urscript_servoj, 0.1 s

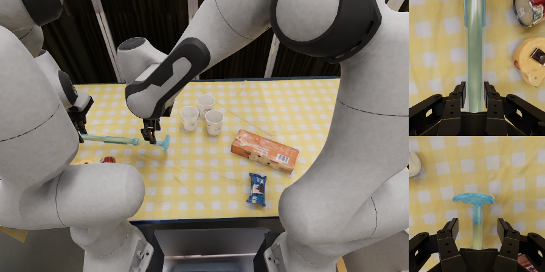R joints 13 21 41 -124 -21 137 115, 342 194 114, -1 -1 -100, -100 7 1, 55. L joints 7 5 24 -151 -5 156 85, 361 475 70, 0 0 -100, -100 7 0, 25. Camera -196 -2 739, 65 3 -76, 4 -100 -1
servoj([0.2195, 0.3736, 0.7078, -2.1559, -0.3617, 2.3996, 2.0140]) # right
rq_move(90) # right
servoj([0.1302, 0.0863, 0.4168, -2.6440, -0.0934, 2.7182, 1.4790]) # left
rq_move(179) # left

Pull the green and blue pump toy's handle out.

servoj([0.2540, 0.4309, 0.6629, -2.1615, -0.4199, 2.4567, 2.0527]) # right
rq_move(91) # right
rq_move(255) # left
